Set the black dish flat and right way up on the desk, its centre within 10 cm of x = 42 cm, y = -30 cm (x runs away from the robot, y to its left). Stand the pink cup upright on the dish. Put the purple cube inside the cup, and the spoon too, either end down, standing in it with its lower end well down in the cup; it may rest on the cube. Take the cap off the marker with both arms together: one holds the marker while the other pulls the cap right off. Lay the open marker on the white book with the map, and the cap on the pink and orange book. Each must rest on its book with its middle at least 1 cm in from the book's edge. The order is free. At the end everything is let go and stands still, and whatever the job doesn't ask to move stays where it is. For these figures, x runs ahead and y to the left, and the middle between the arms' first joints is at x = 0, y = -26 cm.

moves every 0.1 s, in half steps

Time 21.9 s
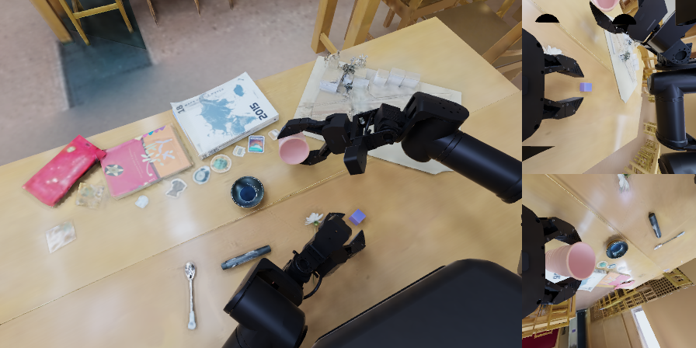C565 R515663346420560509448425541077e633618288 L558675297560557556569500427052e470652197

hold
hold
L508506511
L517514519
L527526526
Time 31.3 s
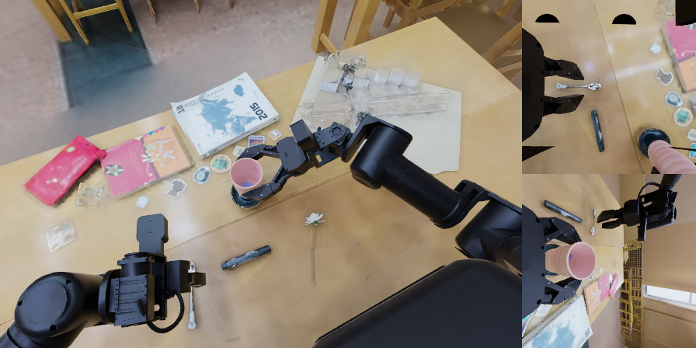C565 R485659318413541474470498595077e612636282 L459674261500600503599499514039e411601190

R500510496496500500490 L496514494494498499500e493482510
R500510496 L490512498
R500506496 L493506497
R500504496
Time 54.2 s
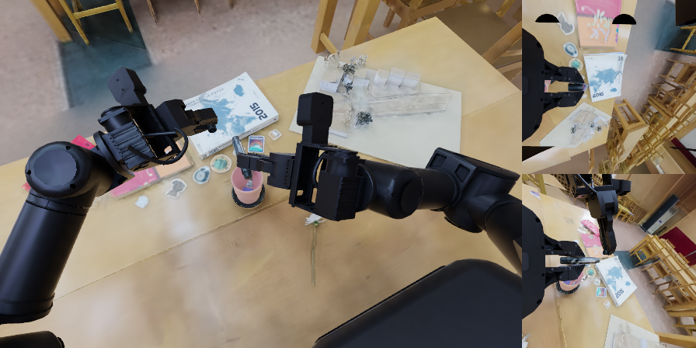C565 R492633322441565548581552529019e605627298 L469637348529576559581448527019e423604230

R528504568510496489490e542450533 L459534503494496513490
R512510574508496488490e524452533 L456534504494496513490
R504512572508496488490 L461532504494496513490
R498518570508496488490 L461532504494496513490
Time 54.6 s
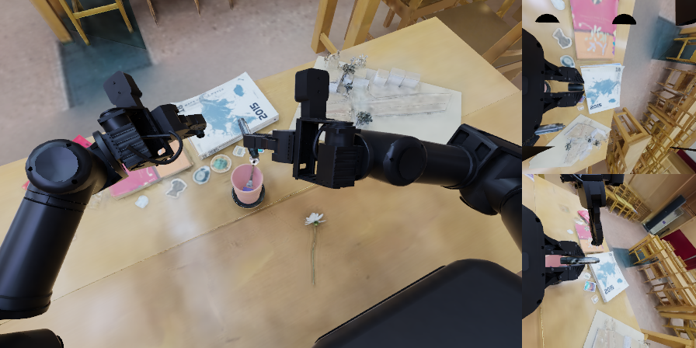C565 R494634336444566550583544534019e609619303 L461643348520580556585457531019e423603231

R498522570508496488490 L461532504494496513490
R497528567508496488490 L459534503494496513490
R497530567508496488490 L460534501494496513490
R497532567508496488490 L462534502494496513490
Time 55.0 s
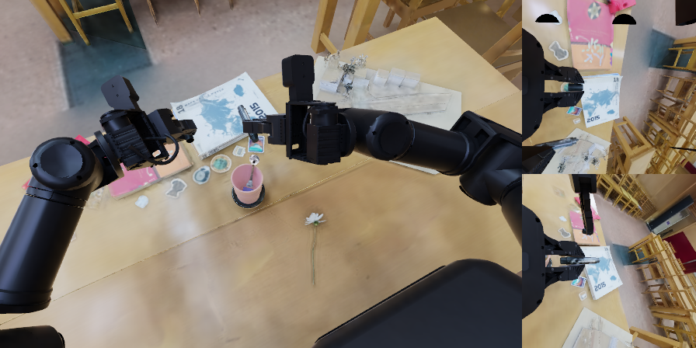C565 R493640350448568552585535539019e608615306 L452650349510584553587467535019e423602233

R497530567508496488490 L461534504494498513490
R496530565506494487490 L461534504494498513490
R495530562506494487490 L459532503496496514490
R496530565507496490490 L462532502496496514490
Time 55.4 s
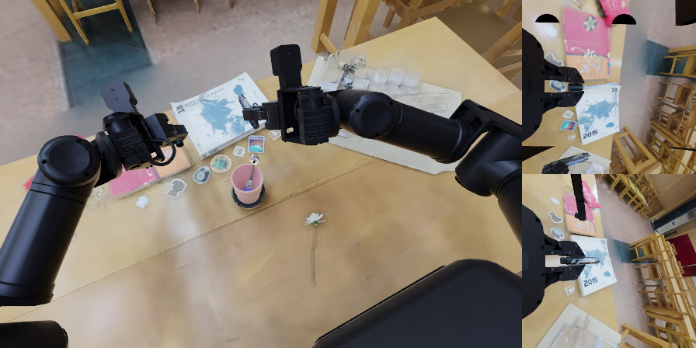C565 R493646363452569554586526544019e605612310 L444657350501586551589477538019e424602234

R493532561507496490490 L462534502495496511490
R495536562506496487490 L461534504495496511490
R494536559506494487490 L459534503494496513490
R494538559508494488490 L463534503494496513490
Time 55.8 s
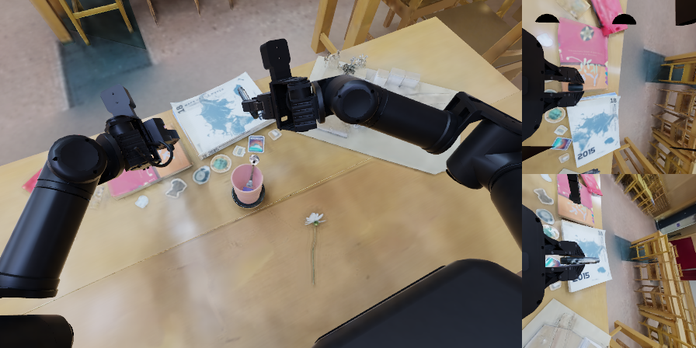C565 R492652376455570556586516548019e599610312 L436664350491588547590486542019e426602237

R495540557508496488490 L464536501494496513490e516510514
R495546553505496489490 L471542502494496513490
R496548551505496489490 L478546501493496510490
R498556541506496487490 L487542500496496509490
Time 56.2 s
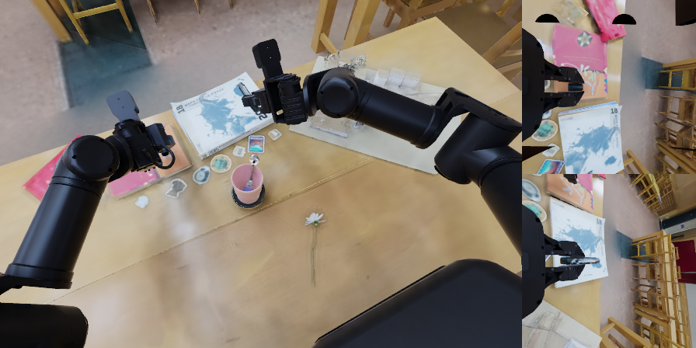C565 R492661387459570559585507551019e593609313 L430671351482588544590496544019e429603239

R495562529506494487490 L492538498497498507490
R497558512504496491490 L497534496
R499548502503498495490e483520490 L499528497496498503490
R498538495 L499522497
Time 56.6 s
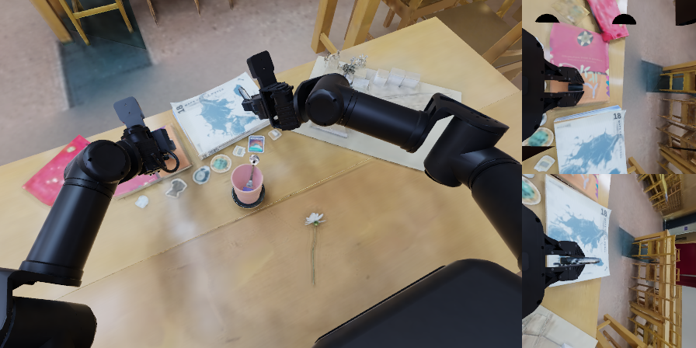C565 R491670390461570560584500554019e589611313 L429677351479588542589500545019e431605241

R500532491 L503518499
R500516496 L498512499
R497510496 L501506498
R497506496498500499527 L503502499500500500527
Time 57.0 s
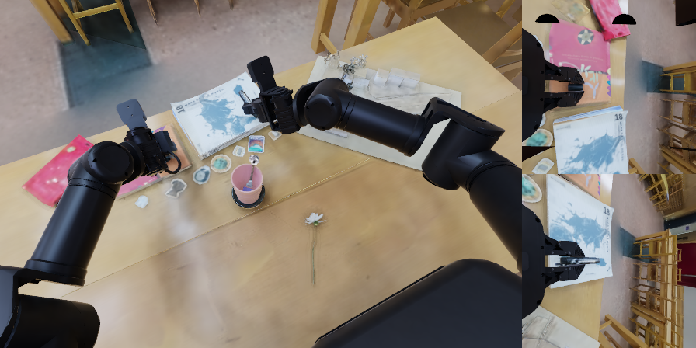C565 R491673390462570560584500554020e589612312 L429679351478588541589500546020e432605241

R498506495498498499527 L503502499500500500527
R498504495498498499524 L500500500500500500524
R499502497500500500511 L501500498500500500511
R502488496 L501486498
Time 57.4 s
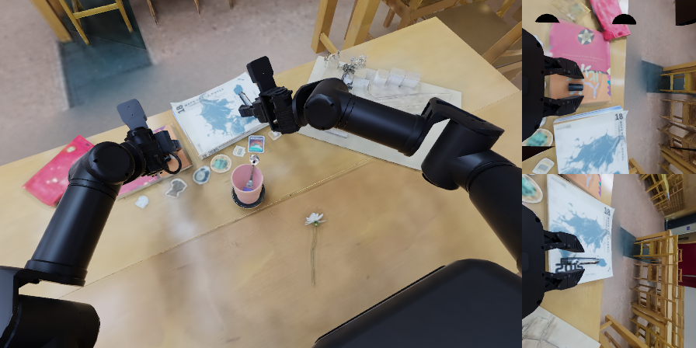C565 R491673390461570560584500554044e589612312 L429679350478588541589501546045e431605241

R501474494 L501472498
R505442494 L503436499
R506412496 L504408497
R504406497 L504404500
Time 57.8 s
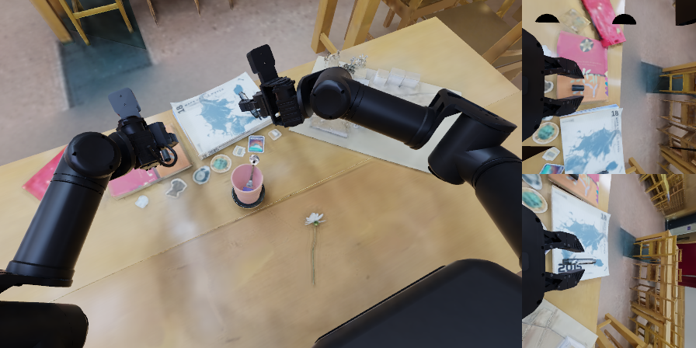C565 R492662388462571559584500554045e591609314 L430667349478589540589501546045e429602240

R504416497 L504414502e492488498
R503452499 L502452501e498498499
R500478504e498502499 L505482504
Re495508497
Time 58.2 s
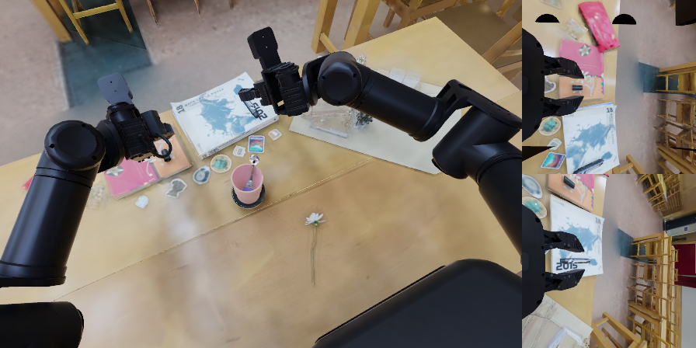C565 R493653388461570560584500554045e592607315 L430658349478588541589501546045e428601240

hold
R501504498
hold
hold
hold
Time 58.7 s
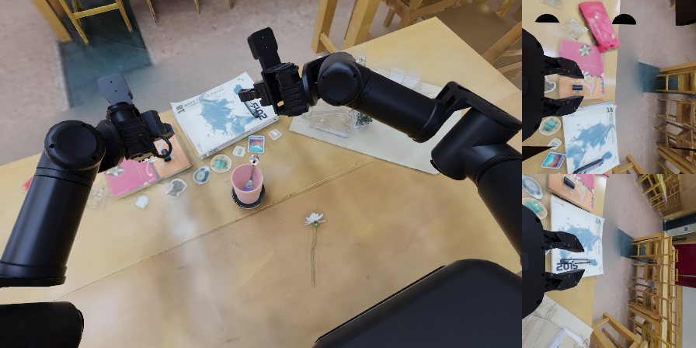C565 R492653387461570560584500554045e592607315 L430658349478588541589501546045e428601240

hold
hold
hold
hold
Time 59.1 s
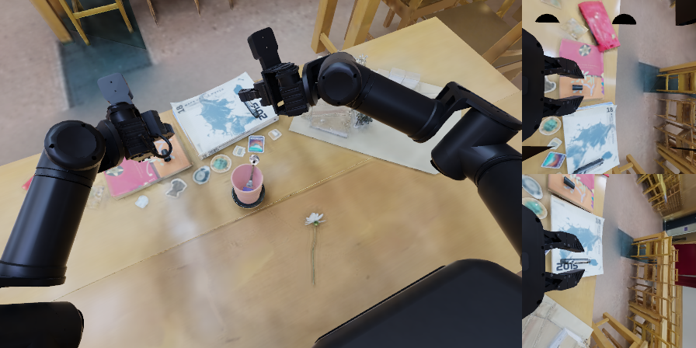C565 R493653387461570560584500554045e592607314 L430658349478588541589501546045e428601240

hold
hold
hold
hold
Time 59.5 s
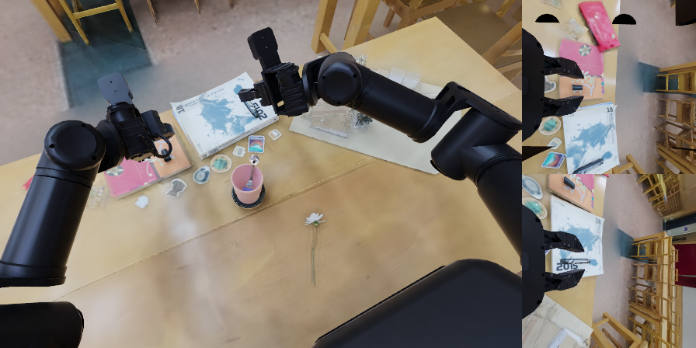C565 R493653387461570560584500554045e592607314 L430658349478588541589501546045e428601240

hold
hold
hold
hold
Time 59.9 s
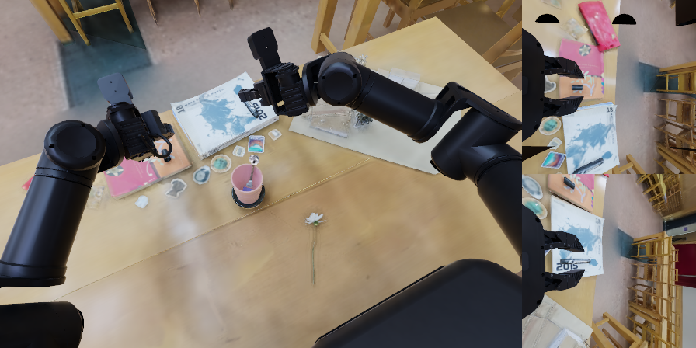C565 R493653387461570560584500554045e592607314 L430658349478588541589501546045e428601240

done
